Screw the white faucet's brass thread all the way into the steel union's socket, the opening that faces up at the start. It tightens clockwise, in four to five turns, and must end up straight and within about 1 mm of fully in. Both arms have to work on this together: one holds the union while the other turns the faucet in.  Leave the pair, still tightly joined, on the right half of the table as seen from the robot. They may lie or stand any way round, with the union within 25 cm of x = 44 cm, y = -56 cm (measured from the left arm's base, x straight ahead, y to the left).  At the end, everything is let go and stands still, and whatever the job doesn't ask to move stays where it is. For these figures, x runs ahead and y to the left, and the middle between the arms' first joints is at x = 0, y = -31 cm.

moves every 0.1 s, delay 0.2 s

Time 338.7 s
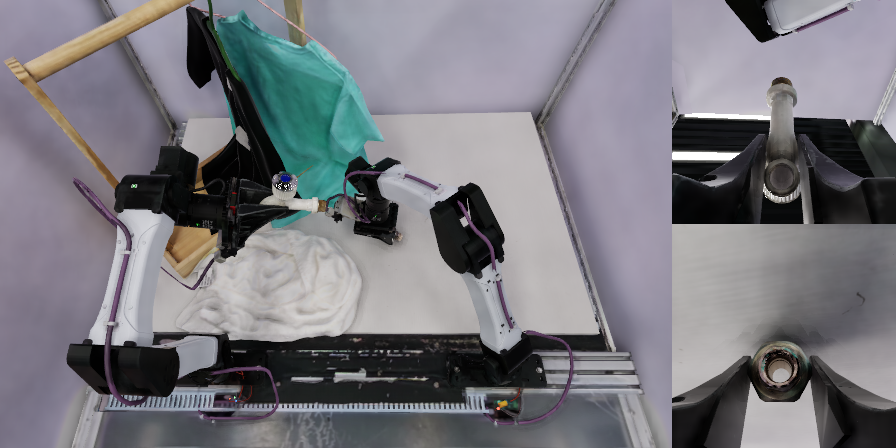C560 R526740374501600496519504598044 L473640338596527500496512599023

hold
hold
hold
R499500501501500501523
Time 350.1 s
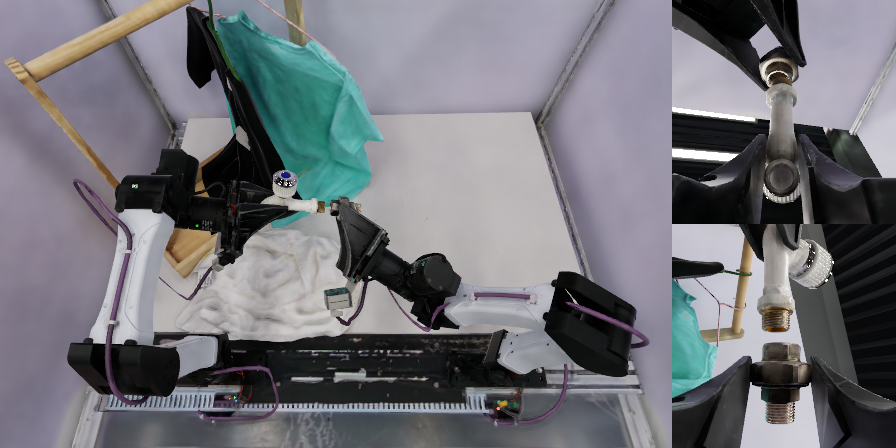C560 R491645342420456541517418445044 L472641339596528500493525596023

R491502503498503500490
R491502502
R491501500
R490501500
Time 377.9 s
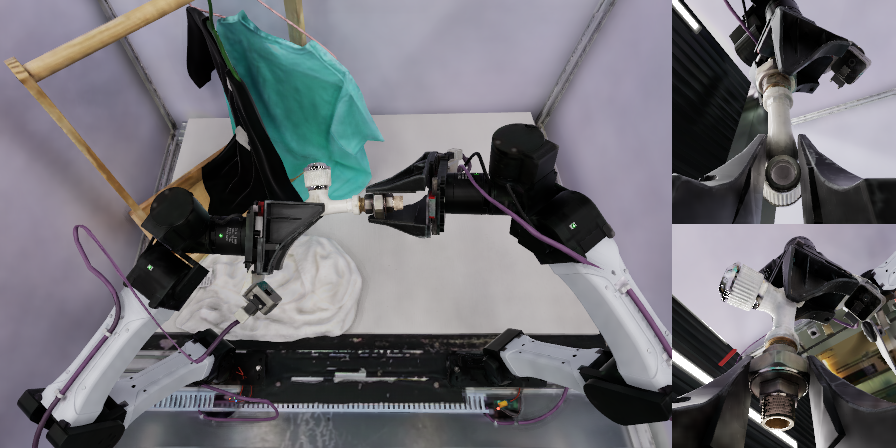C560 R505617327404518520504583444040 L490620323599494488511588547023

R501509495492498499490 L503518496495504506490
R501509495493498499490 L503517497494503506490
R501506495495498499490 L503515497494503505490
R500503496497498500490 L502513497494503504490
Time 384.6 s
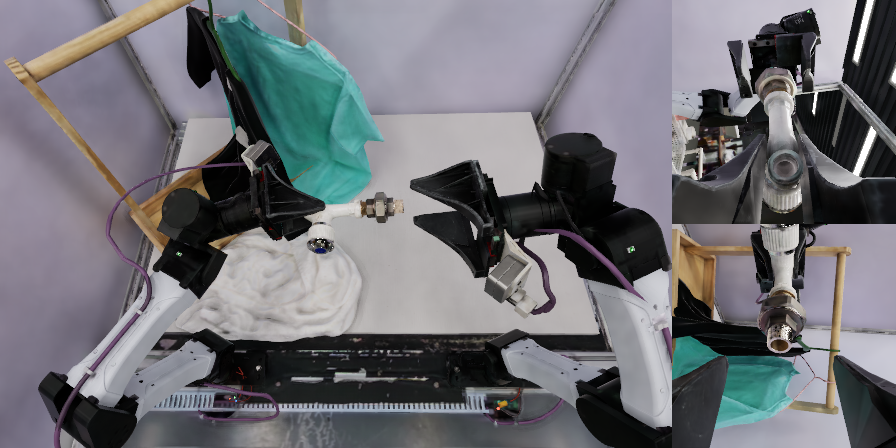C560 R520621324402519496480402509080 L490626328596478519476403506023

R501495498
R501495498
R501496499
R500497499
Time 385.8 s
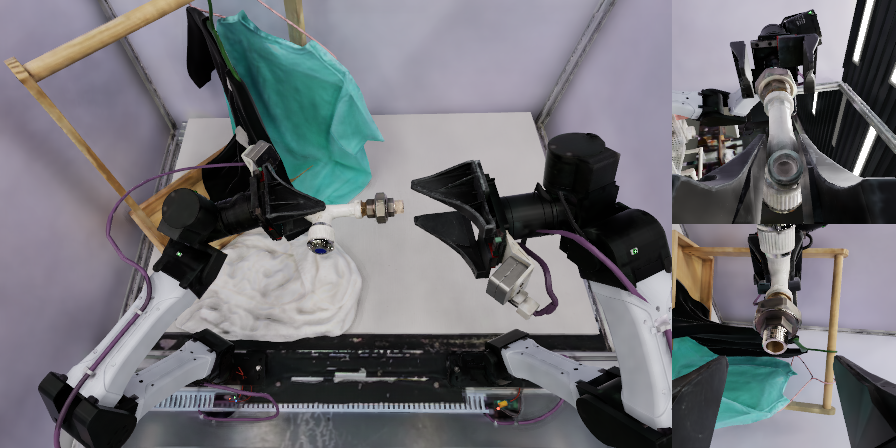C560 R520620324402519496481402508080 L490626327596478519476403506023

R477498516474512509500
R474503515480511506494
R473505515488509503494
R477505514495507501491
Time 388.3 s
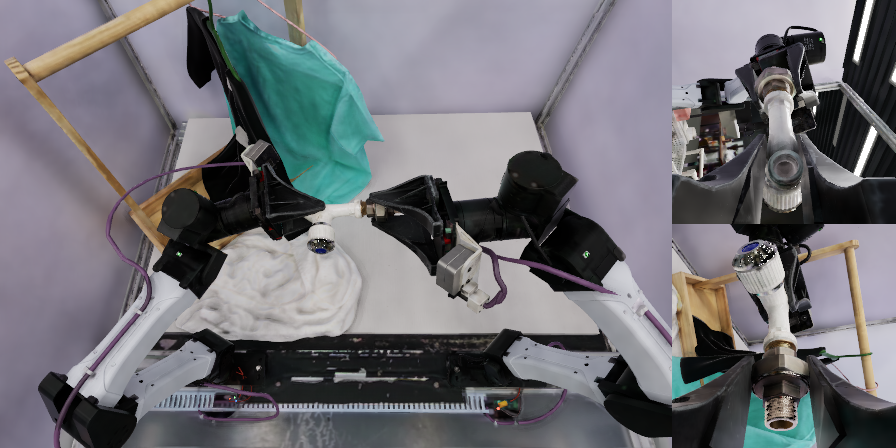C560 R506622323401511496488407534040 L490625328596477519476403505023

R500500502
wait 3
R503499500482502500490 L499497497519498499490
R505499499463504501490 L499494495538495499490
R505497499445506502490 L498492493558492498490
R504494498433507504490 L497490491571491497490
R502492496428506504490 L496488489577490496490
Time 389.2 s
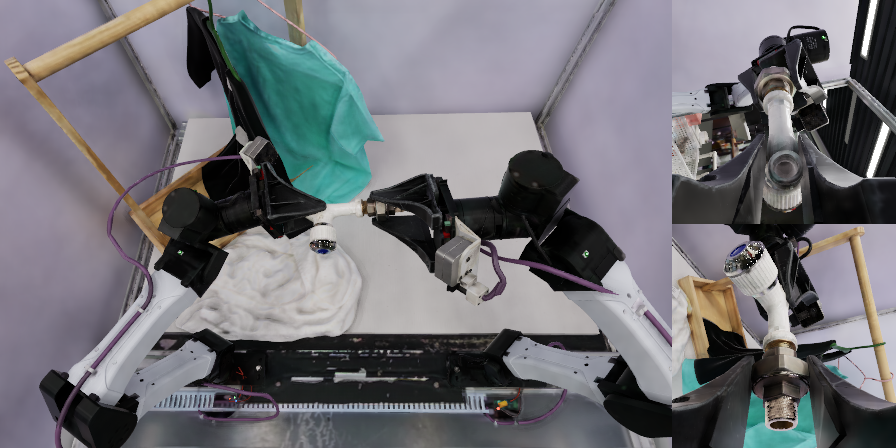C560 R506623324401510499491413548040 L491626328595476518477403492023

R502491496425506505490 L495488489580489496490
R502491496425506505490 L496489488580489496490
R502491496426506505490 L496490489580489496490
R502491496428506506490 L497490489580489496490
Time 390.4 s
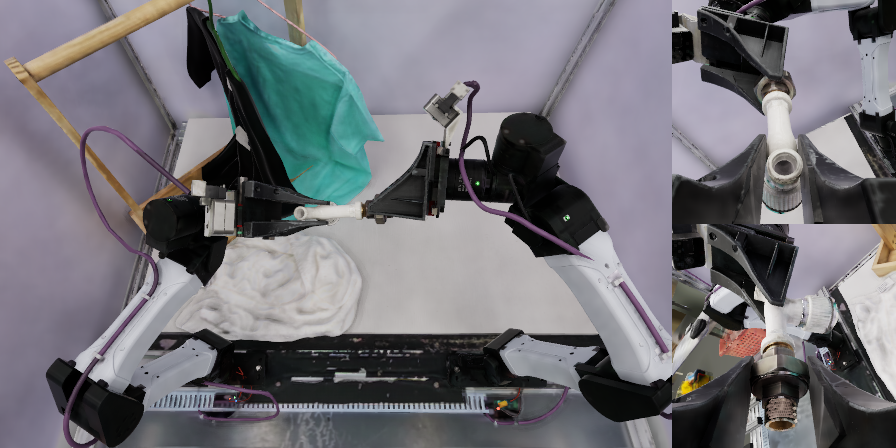C560 R505621328401508514515579559040 L490624327594474478495554416023

R503499497452504504490 L502507497544494501490
R503501496456503503490 L502509498540494502490
R503501495458503503490 L502510497538495502490
R503501494458502503490 L502510497538495502490
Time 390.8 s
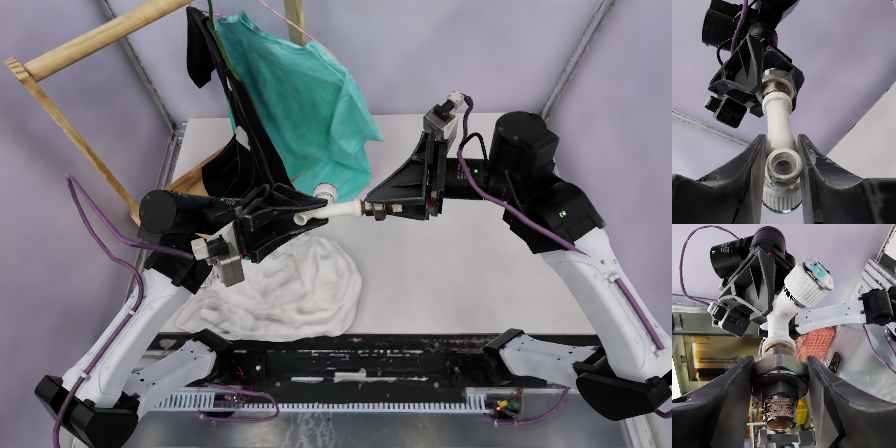C560 R505621330402511517514598516040 L490622326595483475503588453023

R503501493456502503490 L501511496539495502490
R503501492452503504490 L502511496543495502490
R503500491449503504490 L502511495547495502490
R504500490453502504490 L502508494543496501490
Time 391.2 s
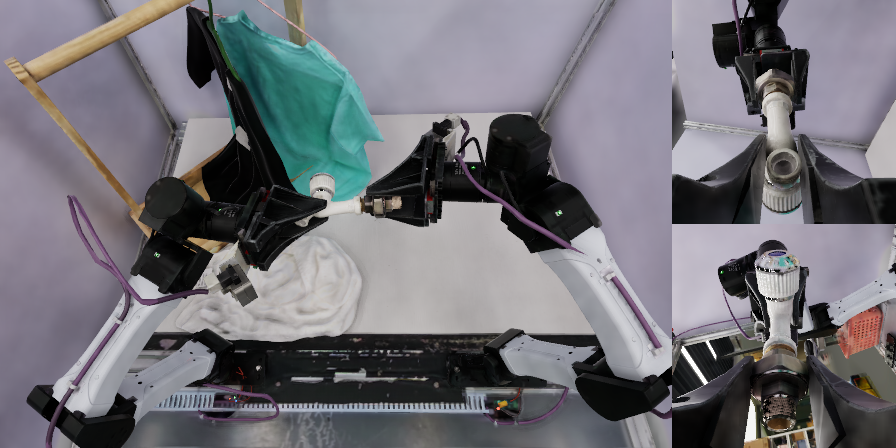C560 R505622331403515518511597479040 L490623325597492477505599489023

R503500489459501504490 L501504493538497500490
R503499488472499503490 L501503493525499501490
R503496488481498503490 L500501492516501501490
R502493487489496503490 L500499491509502501490
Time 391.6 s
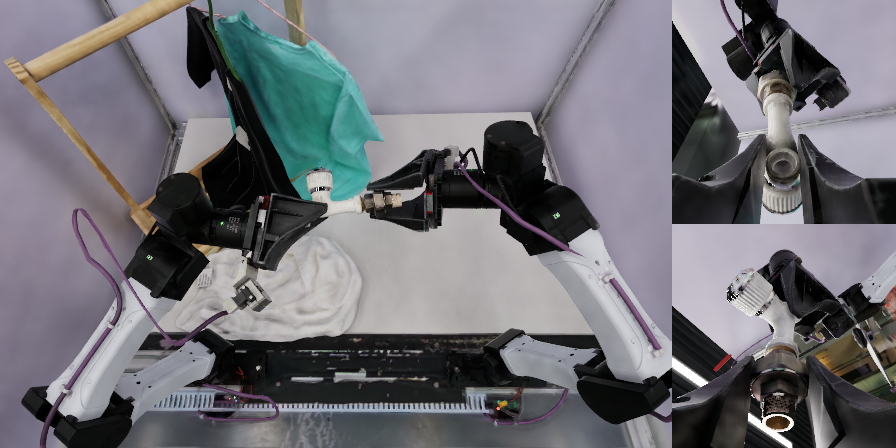C560 R505624332404519518506582443040 L490624325598500482504596526023

R502493487492496503490 L500499491506503501490
R502492488494496503490 L500499491504504501490
R503492487495496503490 L500498490503504500490
R503492488496496502490 L500499491502504500490
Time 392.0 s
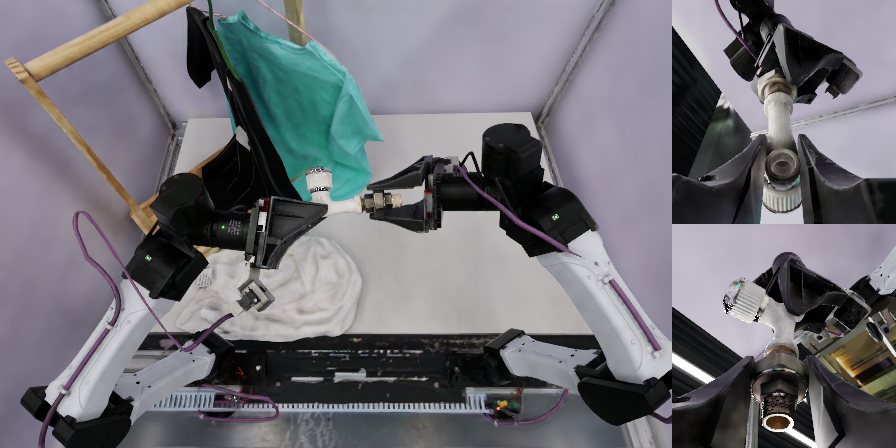C560 R505624333404521518504577436040 L490624325599502484503594535023

R503493490498496502490 L500500493501504500490
R502493492499497502490 L500500494500503500490
R502493494 L499500495
R501494495 L499500496
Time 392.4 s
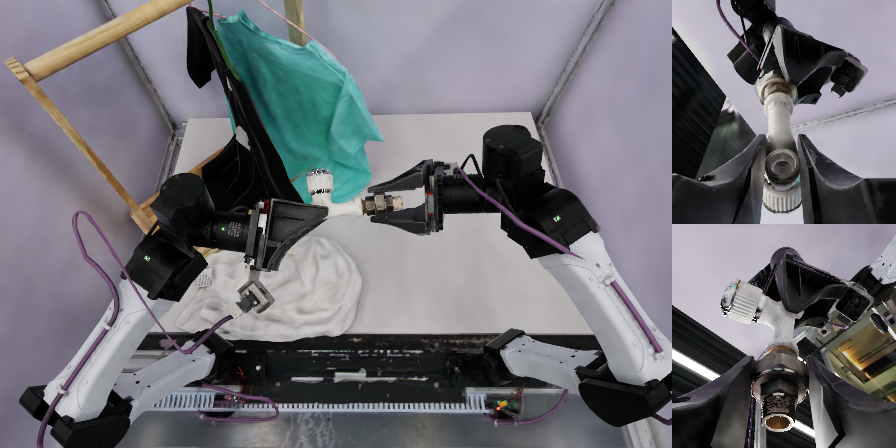C560 R506624331403521516505573432040 L490624324599503483504593537023

R501494496 L499500496
R501494497 L499500497
R501494497 L499500498
R501495498
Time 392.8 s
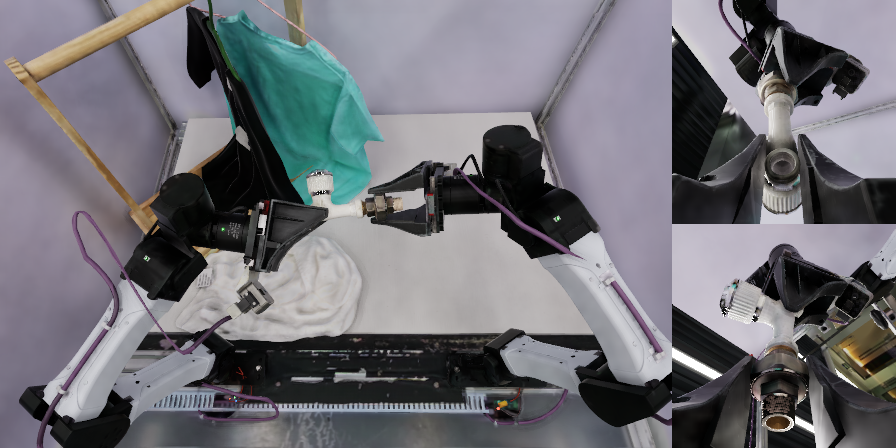C560 R506624330403521514505573432040 L490624324598503482504593537023

R501495499
R501495500
R501495500
R501495500
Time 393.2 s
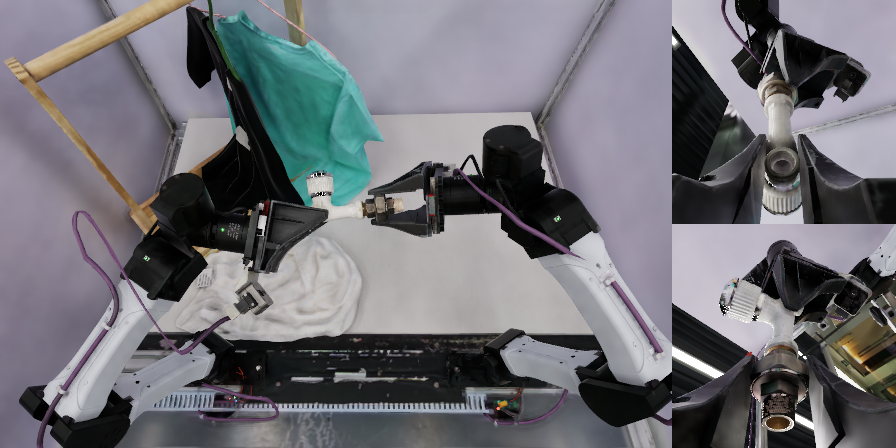C560 R506624330403520513506573431040 L490624323598503481505593537023

R501496500503501501521
R501496500502501501521
R501497501502501500518
R499504503 L501501508500496500490
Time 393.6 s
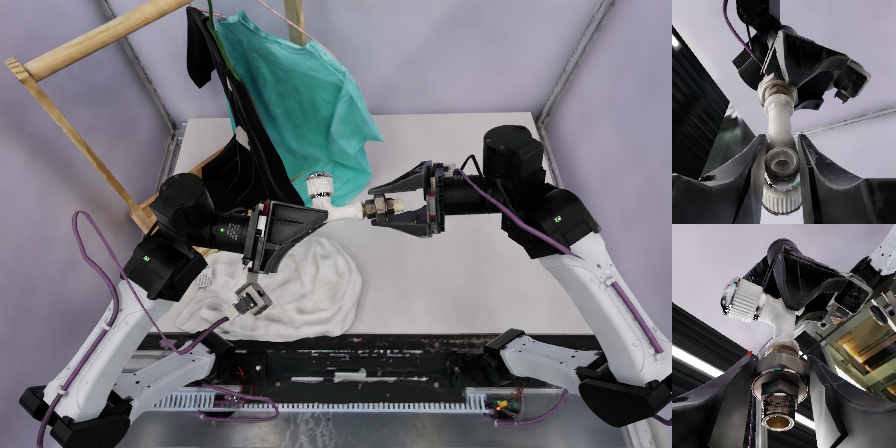C560 R506622329403519513505573432050 L490624322598503479506593537023

R498507505 L502502510499496501490
R498508505 L502503511499496501490
R498508505 L502503510499496501490
R508509500498498498520 L502502508499496501490
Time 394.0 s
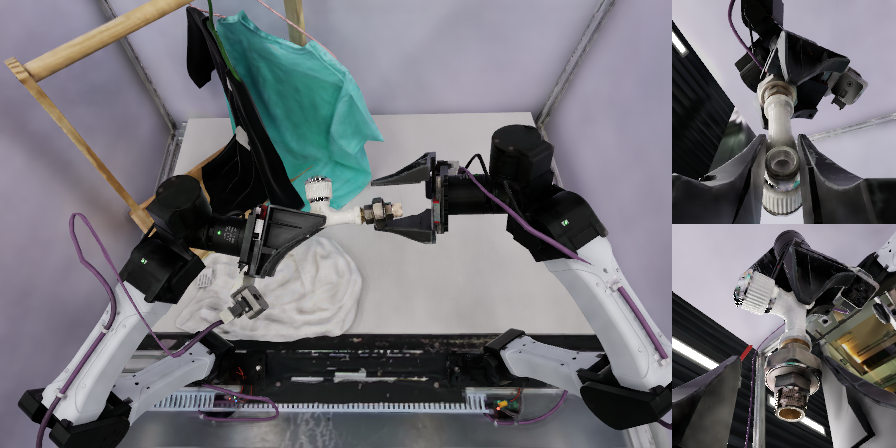C560 R507620328402517514504575434060 L490623320597502477507592538023

R519509494498495497520 L501501506500497500490
R529507492499495498514 L501500506500497500490
R534504485501492499500 L500498505501497499490
R524503484516489497500 L499493500486500498490
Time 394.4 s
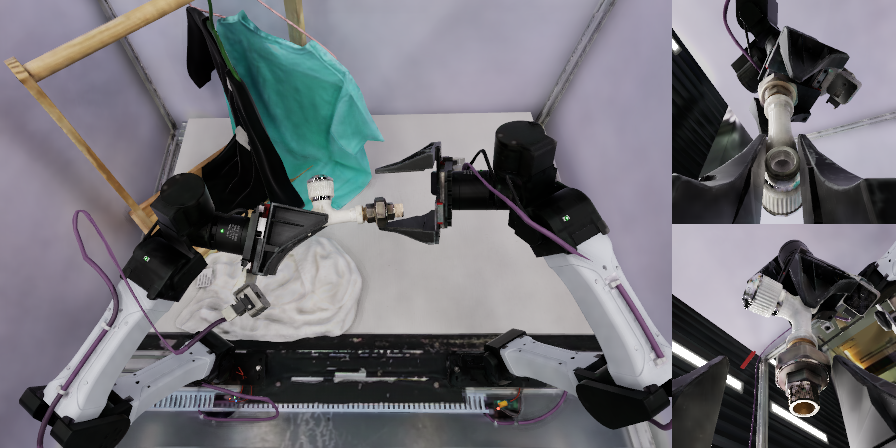C560 R510621332403519517503575434079 L490625322597503478505593536023

R513504484531486495500 L498489497470503498490
R502505482546480494500 L497488494456505497490
R498511485553477493500 L496490491448507497490
R497514486558476494500 L495496488443508497490
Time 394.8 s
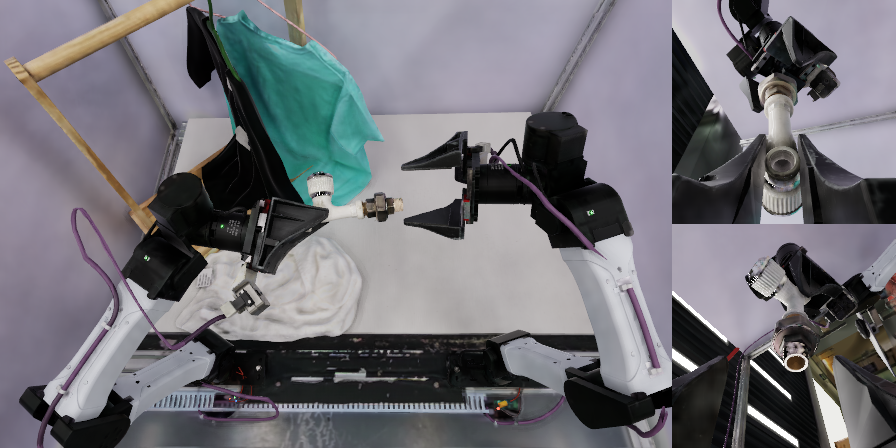C560 R517620332403518518507586449079 L490623323598500479504598520023

R497513485562475496500 L494498488440508497490
R496512482567473499500 L493500489435507497490
R495511480572472501500 L492502492431505498490
R493511480577472504500 L492504496426502498490
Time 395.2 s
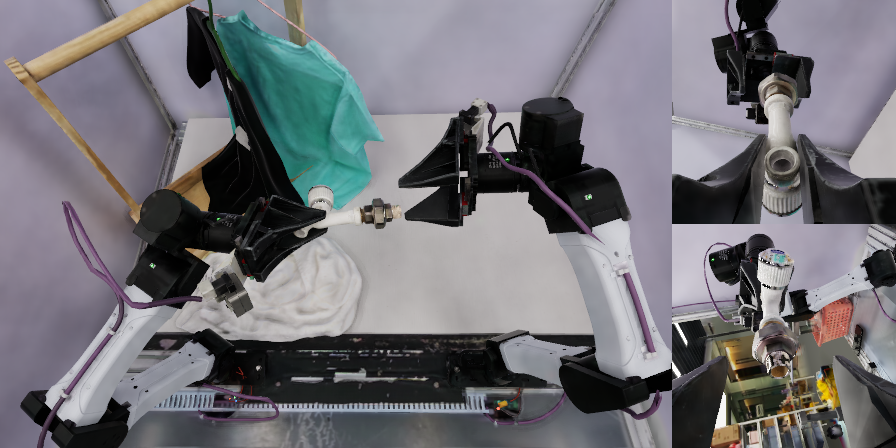C560 R517622331402518512518598504079 L489623321596487477504594467023

R492510482580473507500 L492507499423499498490
R492511482582476509500 L492510502421497497490
R493511481582478511500 L492513505420495497490
R493510482583482512500 L493516508418494496490
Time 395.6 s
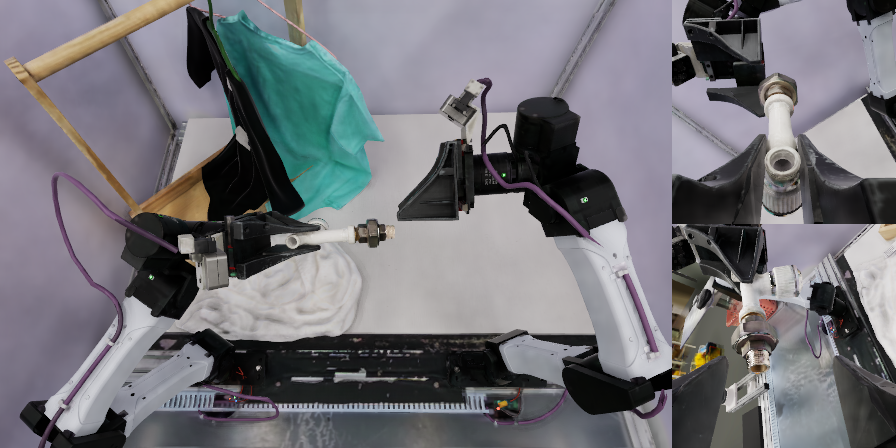C560 R515625327401514501510571570079 L486625317596477485500555417023

R493509484584485512500 L495519510417494496490
R493510488583489511500 L496520510417495495490
R493510493582494510500 L497521513417495494490
R494510497582498509500 L498520514417495493490
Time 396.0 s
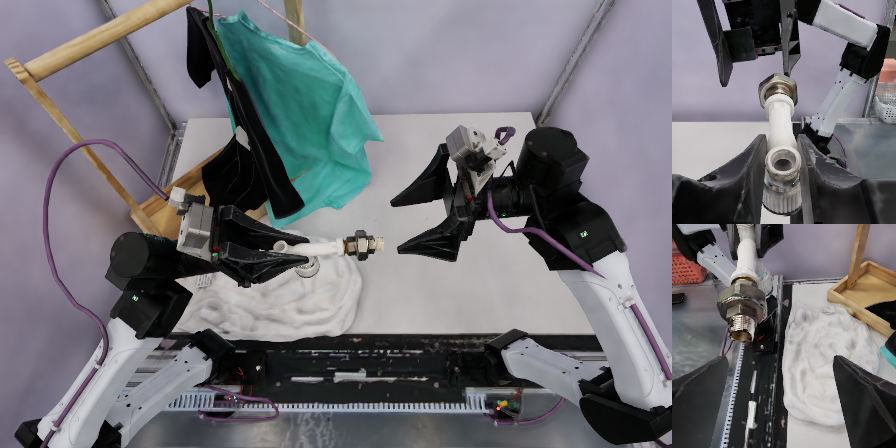C560 R514629321401507492493501600079 L483627313596471506503490401023

R495509499582500509500 L498517513418495491490
R496508500581501509500 L499514512420496490490
R497507500581502509500 L499511511421495489490
R497512499567501506500 L498502506436496489490
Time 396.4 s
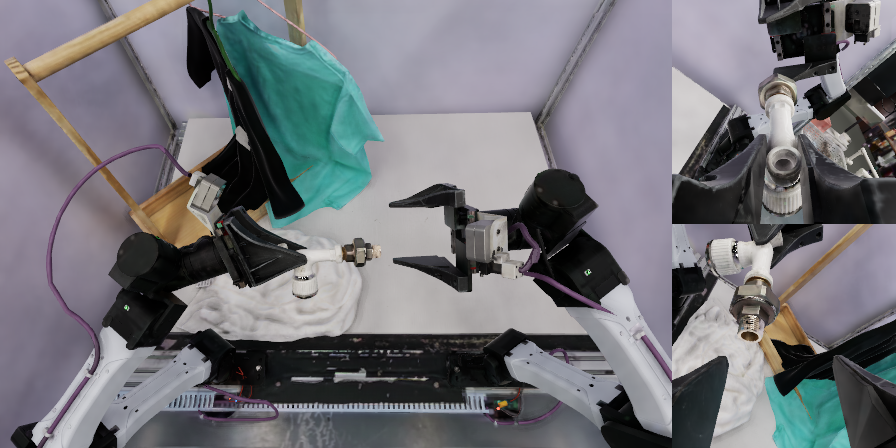C560 R513630318400504492492429570079 L482632314594481527504424435023

R496517498553500504500 L498493501450498490490
R496517500532500501500 L497488500470498491490
R496515500518499499500 L498487500483499493490
R497511499508499499500 L499489500492499495490
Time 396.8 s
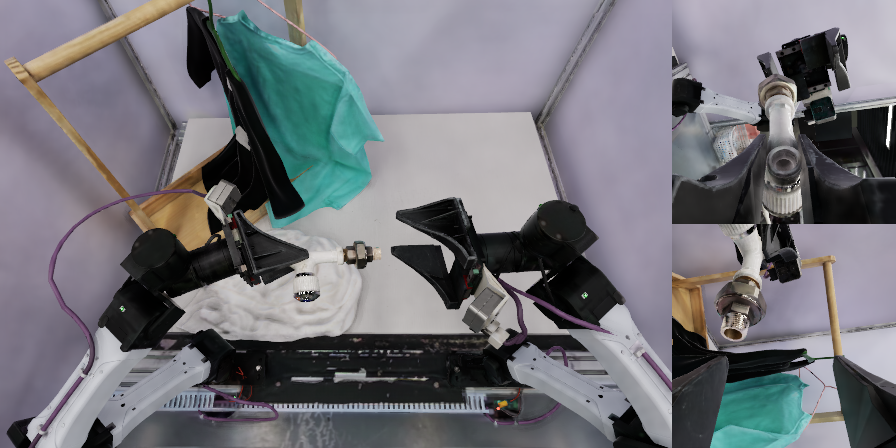C560 R514631318400500495499401513079 L482636315593498537501400491023

R496512499503499498500 L500489499497500496490
R496513499 L500488498499500496490
R496515499498498497500 L499487498501500495490
R497514499497498498500 L499488498502500496490
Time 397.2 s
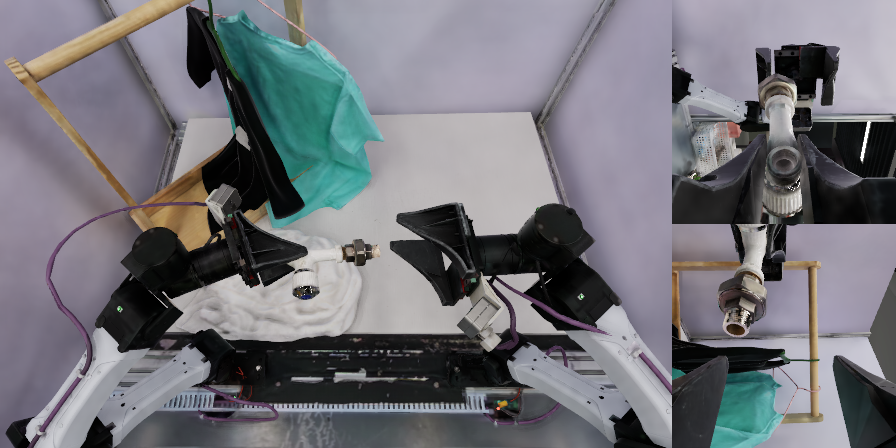C560 R514631318400500495500400500079 L482636315592501539500400503023

R498511500497499498500 L499490499502500496490
R499506498 L499490499503500497490
R500501497 L499491499503500497490
R500500498 L499494499503500498490
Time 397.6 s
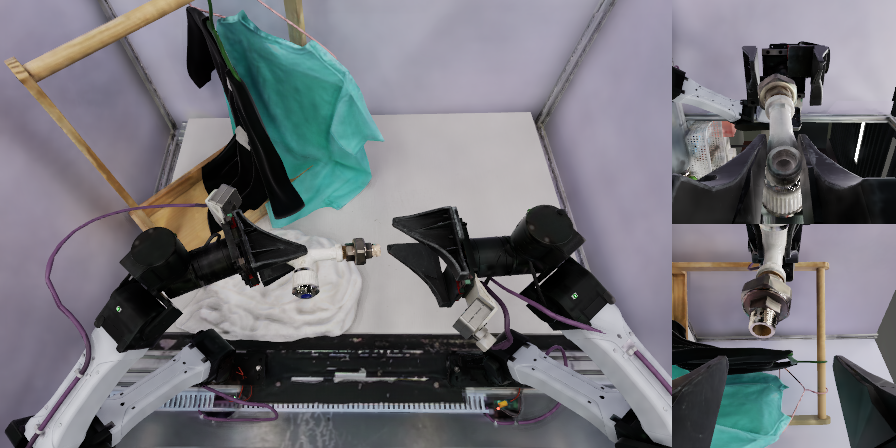C560 R513634319400501495499400501079 L482635315592500539498400505023

L500497499
hold
hold
L500502500
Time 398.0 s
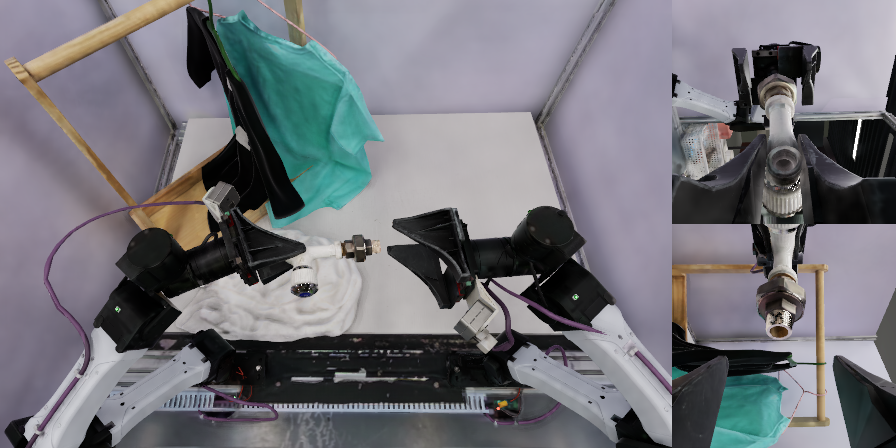C560 R513634318400501494499400501079 L482633315592497539495400502023

L500502501
L500503501
L500503501
L500502501
L500503501
L500503501
L500503500
L501503500
L501503500
L501503501
R495496503499504502500 L501503501
R490492506498507504500 L501503501
R482490503497508506500 L501503501
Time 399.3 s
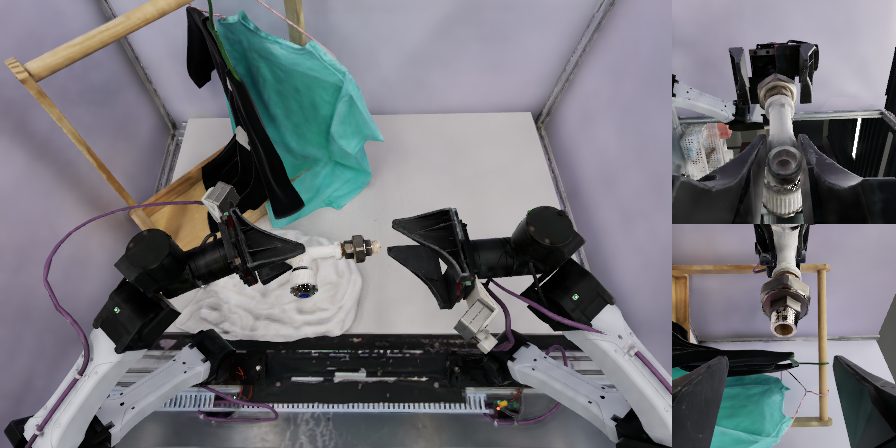C560 R513634318400502494498400502079 L482632314592496539495400502023

R477489504497510508500 L500503501
R473491503498508507495 L501503501
R472494504499507505495 L501503500
R475495507500506503491 L501503501
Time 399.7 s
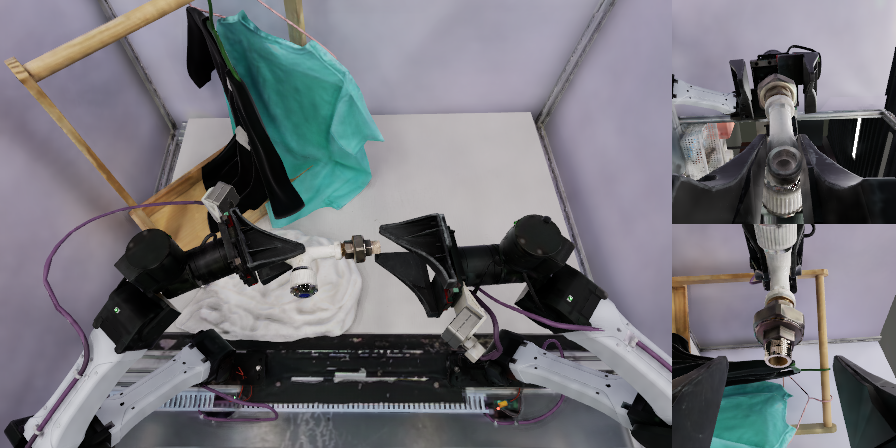C560 R507633314400499494501400506079 L482632314592496539495400502023

R478495505501504503494 L500503501
R488492503502503503486 L500503501
R496487501503502505490 L501502500
R502484501504502505461
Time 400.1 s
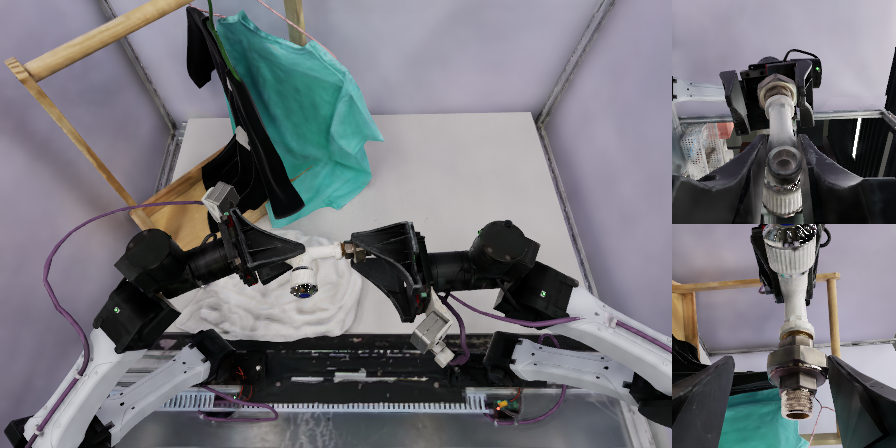C560 R497637314400501495498400509069 L482633314592496539495400502023

R502486500503501504467
R502488500503501504476 L500497500
R502491499503500503489 L499494500
R502491499503500503489 L499494500
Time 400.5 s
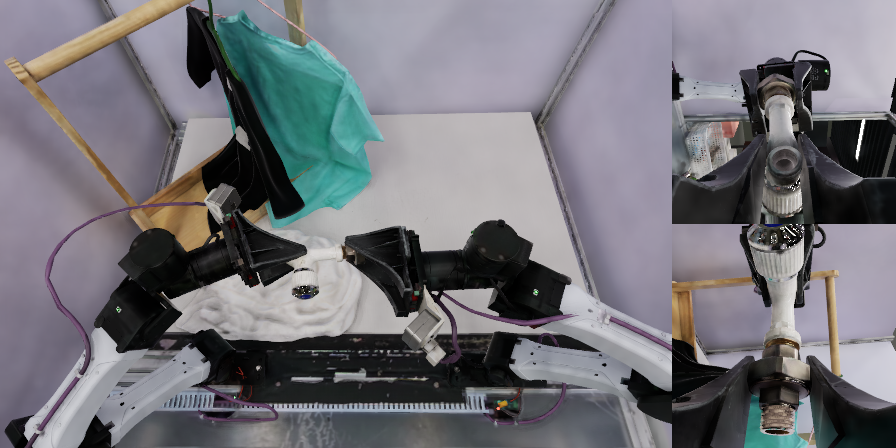C560 R496636315400500497500400509040 L482634315592498539497400503023

R502491499503500503489 L499495500
R502491499503500503490 L500495499
R501492499502500503490 L500495499
R501492499502500502490 L499495500
R501492499502500502490 L499495500
R501492499502500502490 L499495500
R501494499 L500497499
R501495499
R501496499
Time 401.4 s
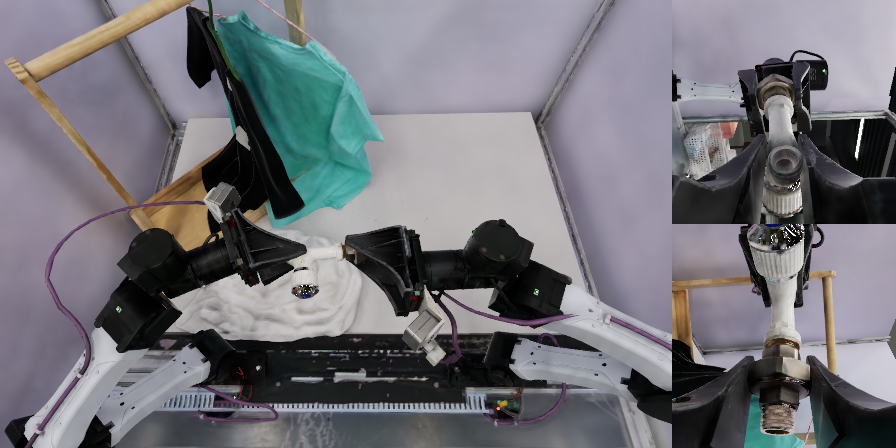C560 R496635315400499497500400507040 L482634315592497539496400501023

R501496499
R501496499
R501497499
R501497499
R501497499
R501497499
R501497499
R501497500
R501498500
R501498500
R501498500
R501498500
R501498500
R501498500
R501498500
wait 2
R500502497480497498490 L500496496520502502490
R500506495460495495490 L500491493540505504490
R500505492439492493490 L500489491561506506490
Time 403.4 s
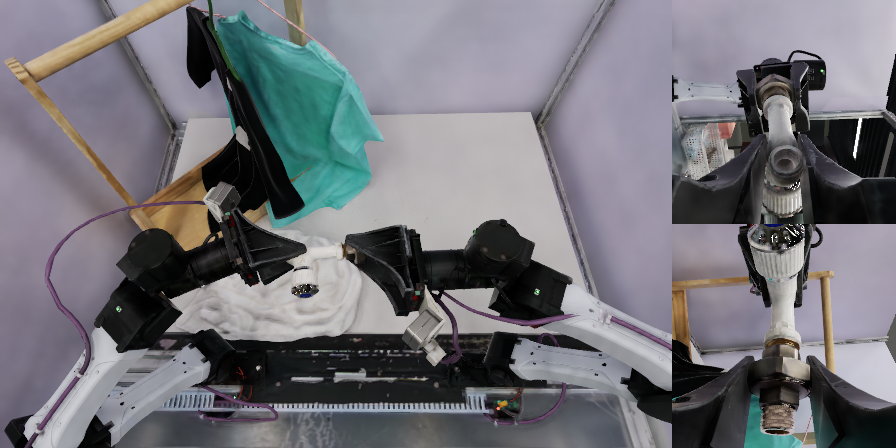C560 R496634315400499497501400508040 L482633315592496539495400501023

R500507491427490490490 L500490491575507507490
R501510494422489488490 L501496492579506508490
R501512495420489486490 L502502493579506509490
R502513496426490486490 L503507494571505509490
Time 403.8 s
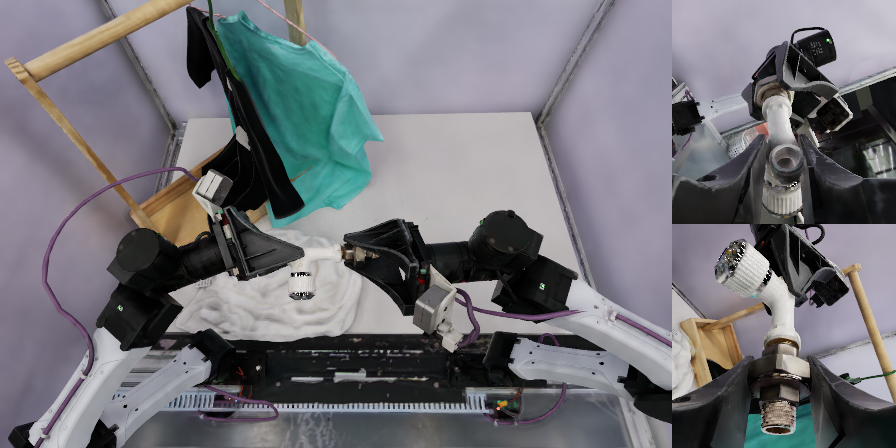C560 R496631312401496490498414550040 L482629313594483530497410457023

R501512496433491487490 L503509495565505509490
R501513496442492488490 L502512496555505508490
R501513498448493489490 L502514497548504508490
R501512499455493491490 L502515498541504507490
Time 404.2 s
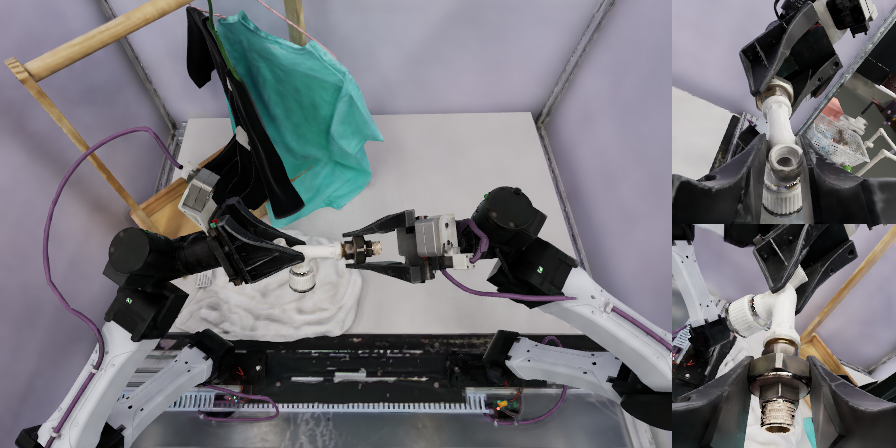C560 R496630311401494486489459591040 L482626313596474513499452412023

R501511499459494491490 L502515498536503507490
R501510499462494492490 L502515499533503507490
R501510498464494492490 L502515499531503507490
R501509499465494493490 L502515499530503507490
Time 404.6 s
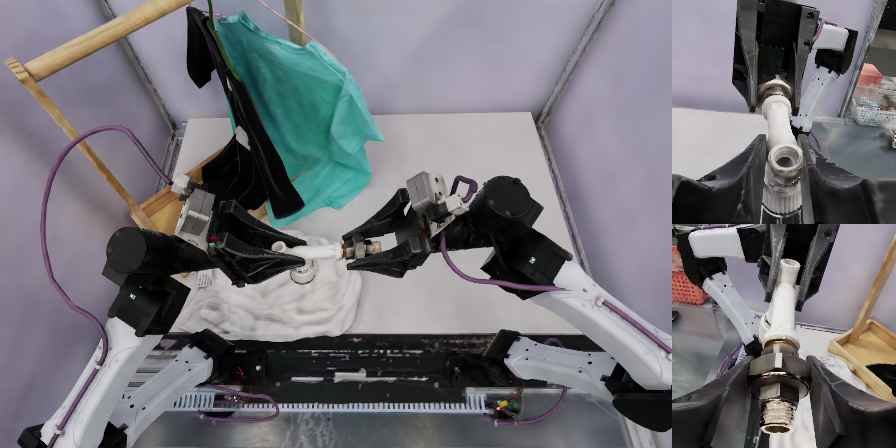C560 R496629311402492484484496599040 L482626313597475501498488401023

R501509499466494493490 L502515500529504508490
R501509498466494493490 L502516500529504508490
R501510498465493493490 L502518500528504509490
R501512499465493493490 L502521500527503509490
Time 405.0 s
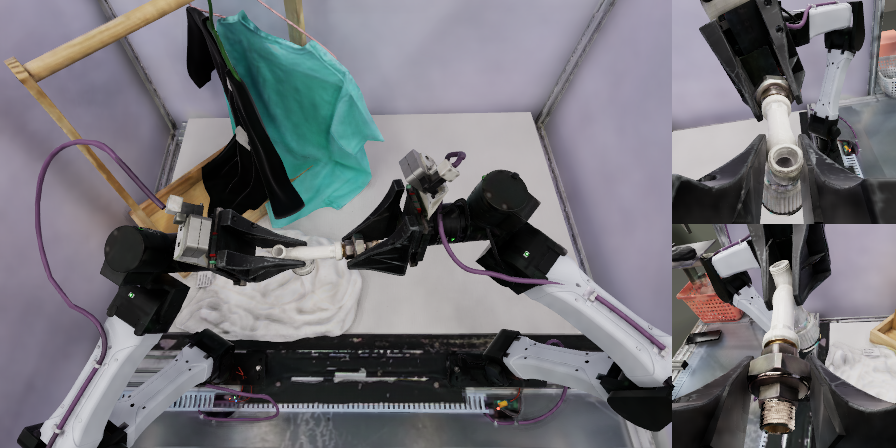C560 R496628311402490484482524595040 L482626312597477493497518402023

R500513499464493493490 L502523501525503509490
R501513498465493493490 L502524501524503509490
R501512498465493493490 L502524501524503510490
R501512498465492493490 L502524501524503510490
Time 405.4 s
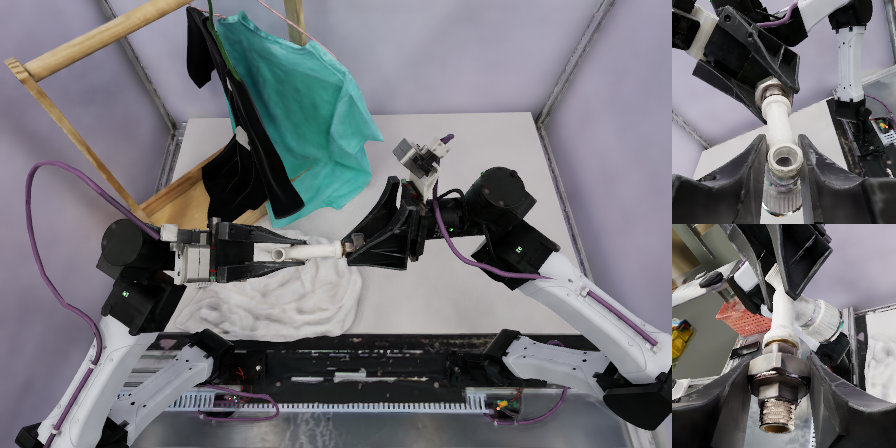C560 R496627312402487484480549585040 L482625311597482486495545411023

R502511498465492493490 L502525501524503510490
R502512498465492493490 L502527502523503509490
R502512498465492493490 L502528501523503509490
R502511498465492493490 L502528501523503510490
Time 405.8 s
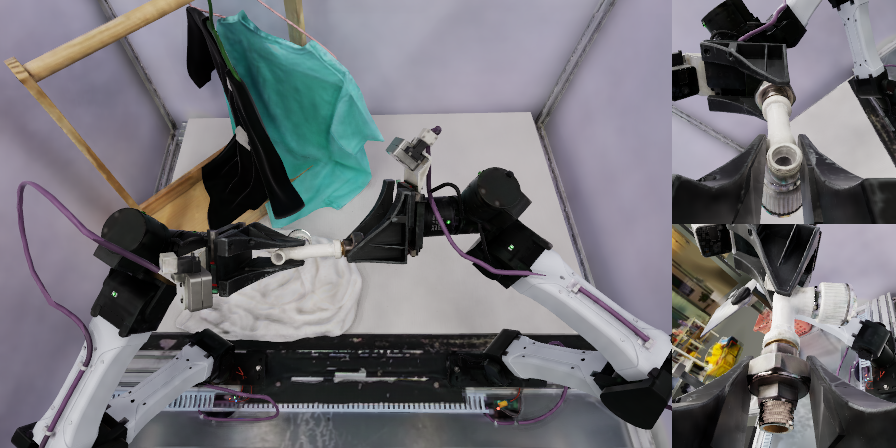C560 R496627312402485485478570568040 L482624311598490482493568427023

R502510498465492494490 L501528501523503510490
R501510499465492494490 L501527502523502510490
R501511500465492494490 L501529502522502510490
R501511500465492494490 L501528502522502510490
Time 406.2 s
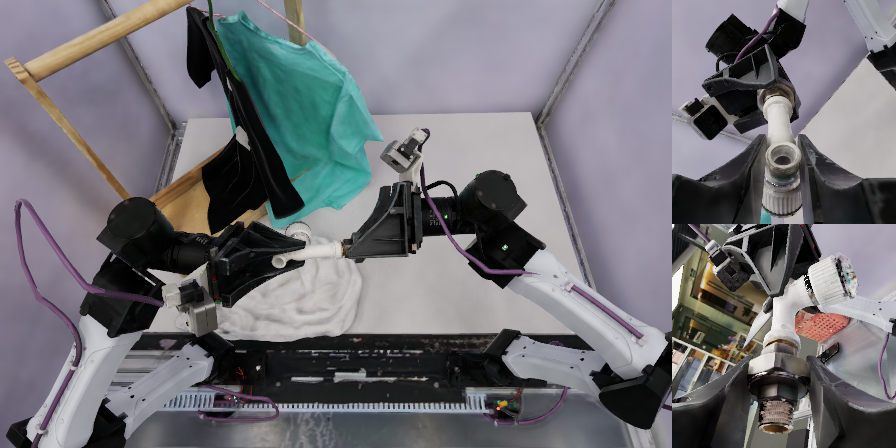C560 R496626312403482486478586546040 L482624310598498478490585448023

R501510500465492494490 L501528503522501510490
R501510501466493494490 L500527504523500510490
R500510501466493494490 L500527505523500510490
R500510501466494494490 L500527505523500510490
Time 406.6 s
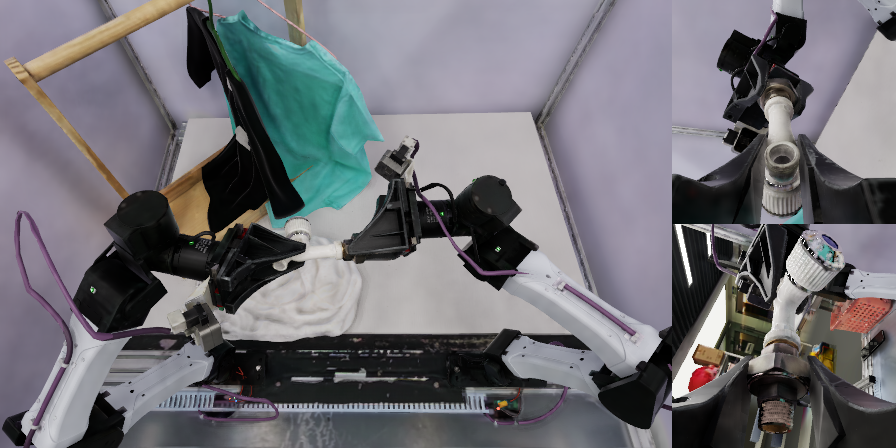C560 R496626313403481486478596519040 L482625309597506477487595472023

R500509502466494494490 L499526505523500510490
R500511501471495495490 L500524503519500509490
R500512500475495495490 L500522502515501508490
R500512500482497496490 L500522501508501508490
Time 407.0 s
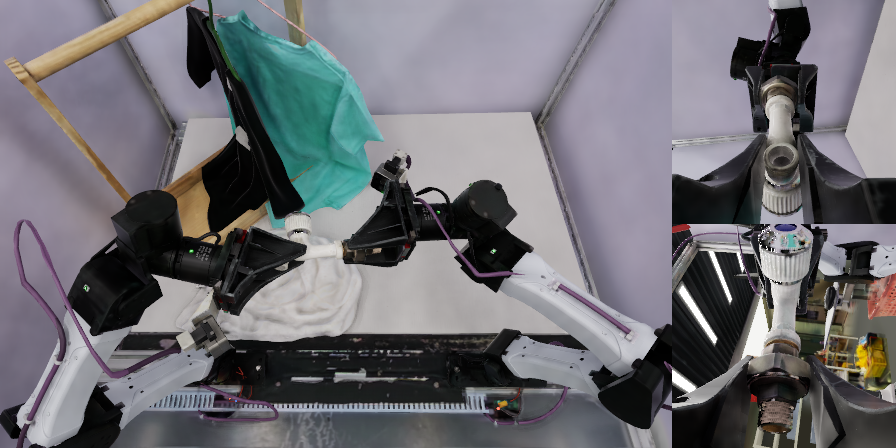C560 R496627314403480488481598492040 L482625309597514480485599497023

R500500500500500500490 L500500500500500500490
R500500500 L500500500500500500490
hold
L500502500
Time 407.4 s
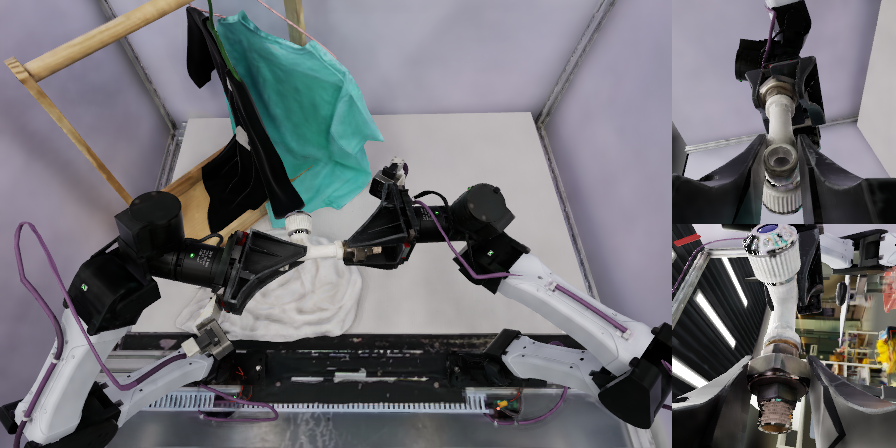C560 R497627314403479488481597485040 L482626309597517481484599505023

R500502499 L500503499
R500502499 L500503499
R500502499499499499521 L500503499
R500502499499499499521 L500503500
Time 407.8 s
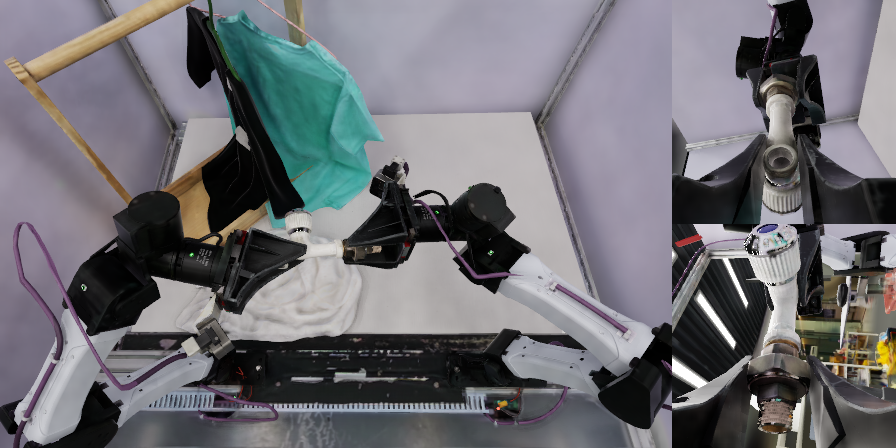C560 R497627314403479488481597485040 L482625310597517482484599505023

R500502500499500499518 L500503500
R497507503497500498500 L501503498
R495511506496501496500 L501503498
R495512506496500496500 L501503498
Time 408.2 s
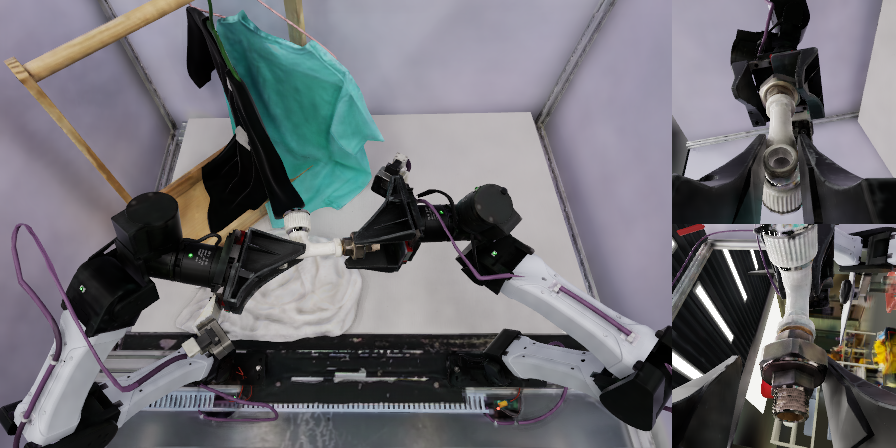C560 R498624312404477486478597488059 L482625310597517483484599506023

R495511506496500496500 L501503498
R507511503496498497520 L502503498
R519511501496496497520 L502502498
R532512501499497497514 L502501499
R540511501502498499500
